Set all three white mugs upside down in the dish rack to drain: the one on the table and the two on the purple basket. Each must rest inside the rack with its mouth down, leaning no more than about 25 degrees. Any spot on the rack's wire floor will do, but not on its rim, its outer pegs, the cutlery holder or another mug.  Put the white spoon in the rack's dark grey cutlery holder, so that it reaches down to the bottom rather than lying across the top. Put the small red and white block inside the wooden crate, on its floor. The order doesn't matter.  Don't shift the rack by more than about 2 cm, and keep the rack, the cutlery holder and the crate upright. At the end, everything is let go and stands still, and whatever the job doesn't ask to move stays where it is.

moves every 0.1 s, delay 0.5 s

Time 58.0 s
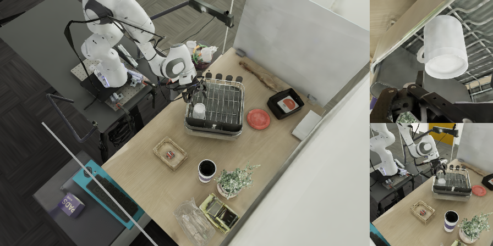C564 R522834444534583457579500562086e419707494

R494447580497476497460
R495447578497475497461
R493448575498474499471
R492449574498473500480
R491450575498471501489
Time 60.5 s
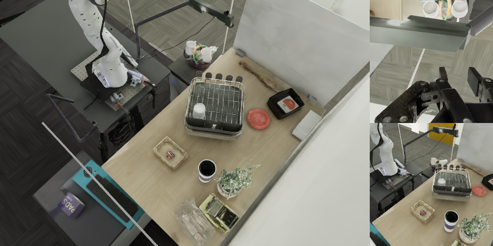C564 R518774591524597509417516553034e404703515

R498591512474473507500
R497592508476475507500
R496592505477476507500
R496592501479477507500
R496593498480477506500
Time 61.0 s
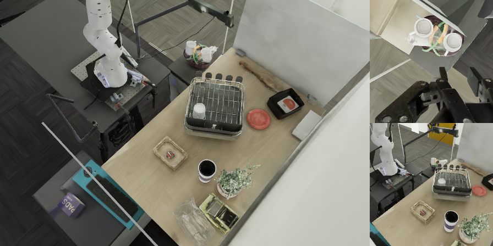C564 R514806602513597480402515509034e421711535

R496592495482478506500
R496591495484479505500
R498582497487481504500
R500573500490483503500
R504549504494488502500
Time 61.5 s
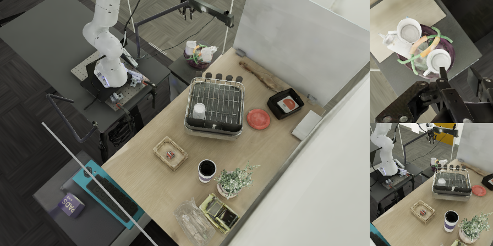C564 R508840602511590457403501477034e432723550

R507529507498492500500
R509514509500495499500
R509507509501496499500
R508507508501496499500
R507508506500496499500
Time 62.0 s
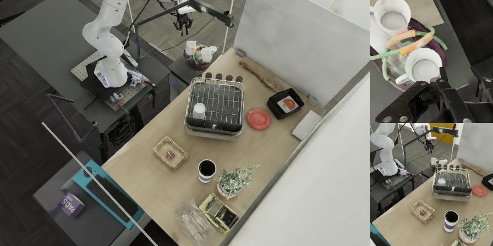C564 R503869597514581444410486458034e438737560

R505509505500497499500
R503509504
R501506503
R501503502
hold
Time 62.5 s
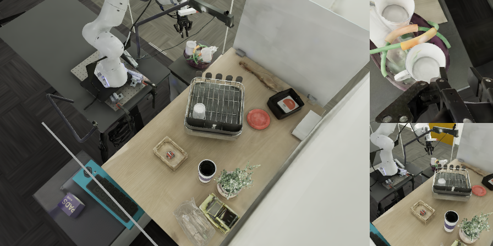C564 R504872598515581443412484455034e439741562

hold
hold
R499499499
R499499498
R499499498
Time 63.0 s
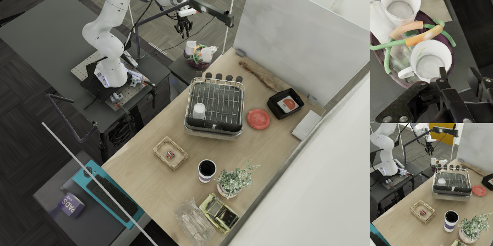C564 R505874599517581443413485452034e440742563

R499499498
R499499498
R499499498
R499499498
R499499499
R498499499
R498499499
R498499499
R499499499
R499499498
R499499499
R503505490
R507511482501500499500
R511520475
R513527473502500498500
R511530478
R509532485
R506530493
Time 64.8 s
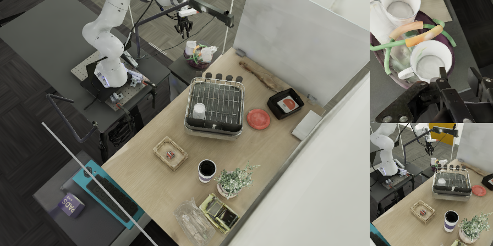C564 R505875598517581443413485453034e441743563

R505527498
R505519501
R507512502
R509507503
R509505504
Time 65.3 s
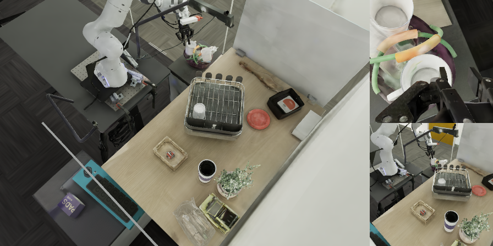C564 R507883589516581444413485454034e443744561

R509505503501499498466
R508505503501499498466
R506504503500499499470
R503503503500499499480
R501502503500499500489
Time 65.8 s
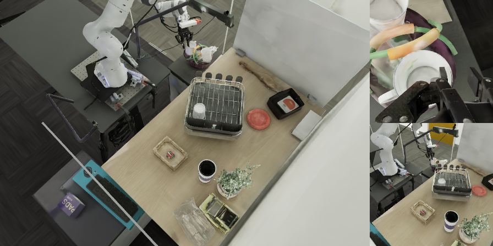C564 R506888588516581444413485454034e445746561

R500501501500500500494
R499500500500500500494
R499500499500500500494
hold
hold
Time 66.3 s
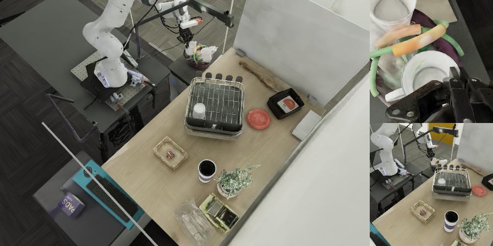C564 R508889589518581445413487453007e445747562

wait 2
R500493499
R500485500
R498472501500500501494
R496460503501499503494
R485447508502496507494
R471439510502494512494
R457440511503493517494
R451444510503492519494
R461459502502494515494
R474473495500497510494
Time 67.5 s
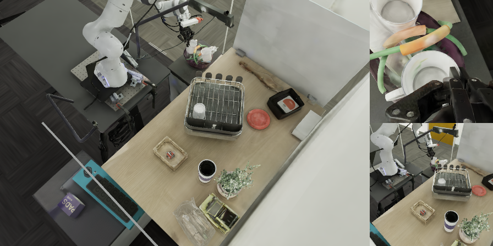C564 R510885591520582446413489451006e444745561

R483484490499499507494
R488490489499500506494
R489491491499500506494
R490490493500500505494
R492490495500500504494
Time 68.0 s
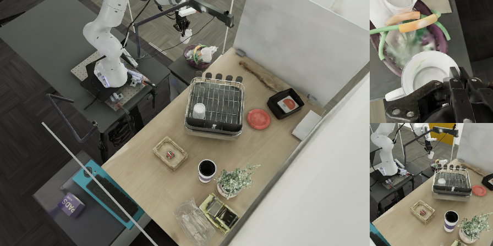C564 R500869599513587452420481443006e439734556

R495491496
R496494498
R498497499
hold
R500502500
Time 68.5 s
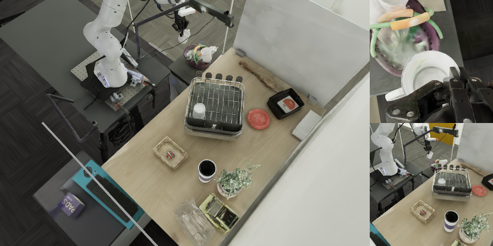C564 R498868597510587452421477443006e439732555

R501503501
R502502501
R502502502
R502502502
R502502502
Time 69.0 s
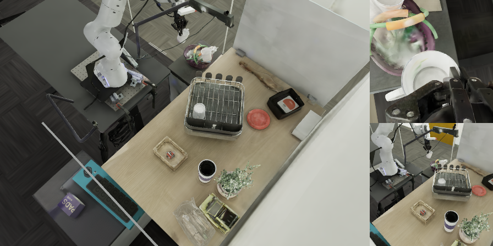C564 R496866596508587452422476443006e438730553

R502502502
R502502502
R502502502
R502502502
R502502502
R502502501
R502502501
R501502501
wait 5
R492485503501499504494
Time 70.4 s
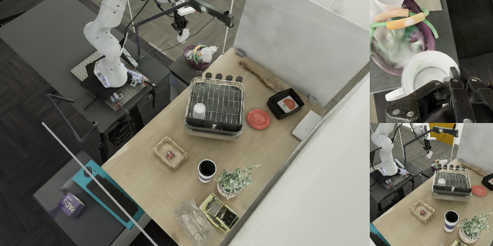C564 R496866596508587452422476443006e438731553

R483471506501497508494
R469448510503494514494
R458429511504492518494
R451414509507491520494
R449408505508490520494
R447408498510491520494
R445411492510492520494
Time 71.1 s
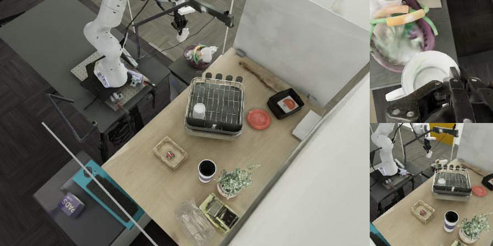C564 R495864598505588453423473442006e438729552

R444414485511493519494
R445417480512494518494
R445420471513497516494
R446422464513499515494
R449431449513503513494
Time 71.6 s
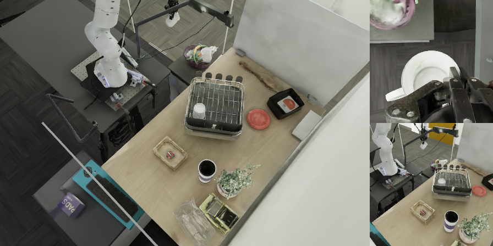C564 R479835606487592462436463432006e429718543

R451439438513506512494
R458457422511512511494
R465471412510516510494
R474491405508521509494
R481505403507524509494
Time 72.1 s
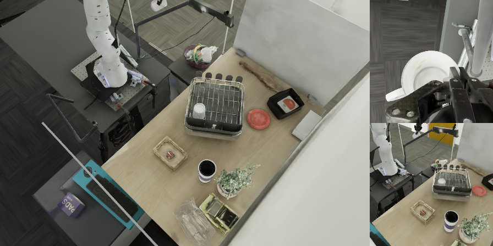C564 R461805603467592477446462425006e413707528

R487519404505527510494
R490527408503528511494
R493532412502529511494
R496535415501529512494
R499536415500529511494
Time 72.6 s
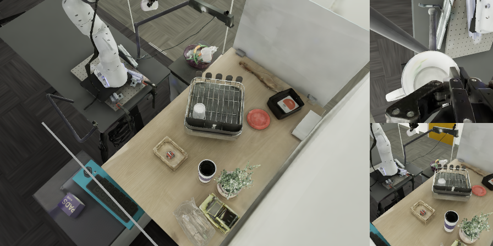C564 R450790577452587495438462432006e391702512

R501537416500529510494
R504538417500529510494
R506539417500528510494
R506540416500528510494
R506541416500528510494
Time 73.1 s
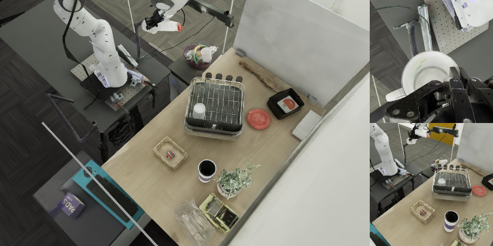C564 R449800542441579518423452459006e382703506

R506540415500527509494
R507539413500527509494
R507538412501526508494
R506539410501525508494
R505539410502525508494
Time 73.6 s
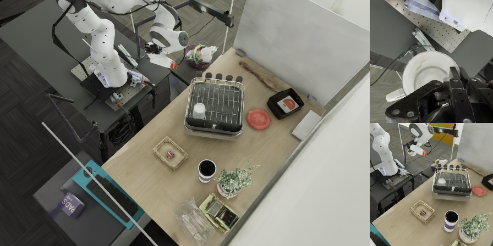C564 R449813511443571542420441491006e390702504

R506540411503525507494
R506541411504525505494
R505540411505524504494
R503539411507523502494
R503537412509523500494
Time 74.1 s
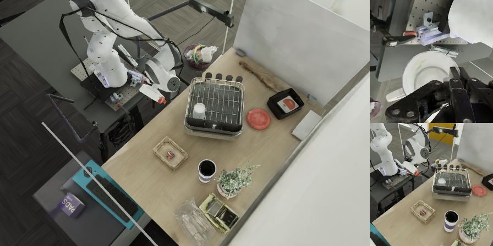C564 R449826479456565562428433519006e410705495

R503537416509521498494
R502536421510519497494
R503533438509514496494
R505530453508510496494
R507524474506505497494
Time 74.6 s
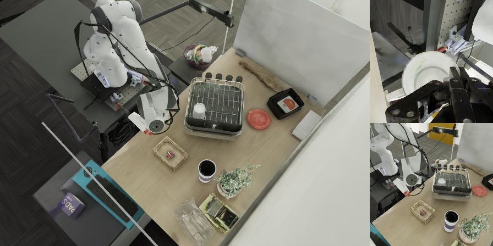C564 R448841446478562575441430541006e431718477

R508518488504501498494
R509511497503499498494
R508506501503498498494
R507501502503499498494
R504499502503500498494
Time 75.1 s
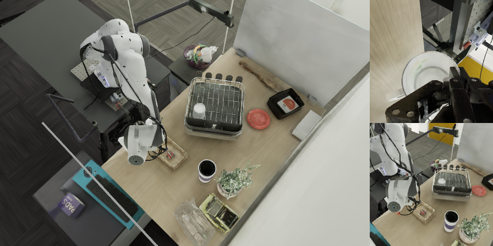C564 R445854421499557582450429549006e437737456

R501504498503500498518
R499509495502500498518
R499509495502500498521
R500506497502500498511
R502503499502500497500
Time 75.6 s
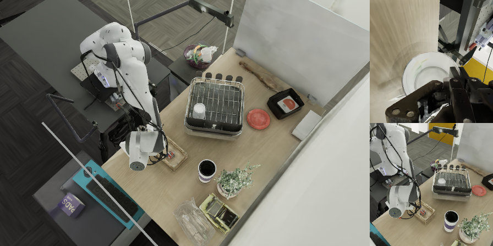C564 R446859418499556583450428548006e438744451

R503500501502500497500
R504499502502500497500
R504498502502500497500
R503498502502500498500
R501498502
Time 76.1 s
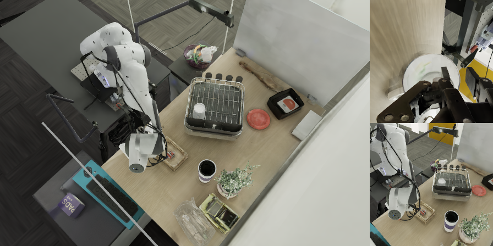C564 R445861417499556583451428548028e438746450

R500498501
hold
R498498494
R496496487
R491491479498500501500
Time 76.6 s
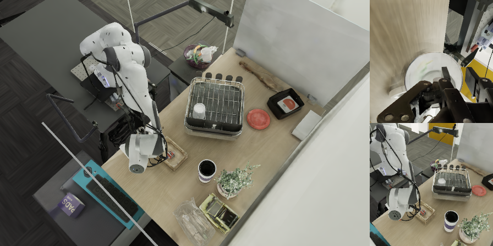C564 R446861417500555583449428548028e437747449

R486487474496499503500
R480478482489497506540
R477470491483495509540
R484463509472491509540
R493458525464489508540
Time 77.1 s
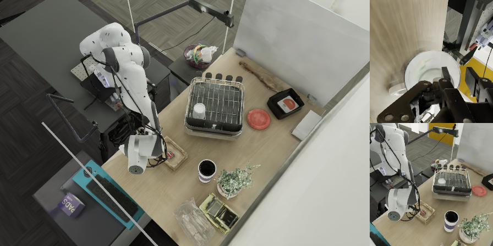C564 R446860415501555584449429547028e436746449

R508459541459486505539
R518463552458483502530
R524475560459480499521
R525486564460479497512
R527497560461477496500
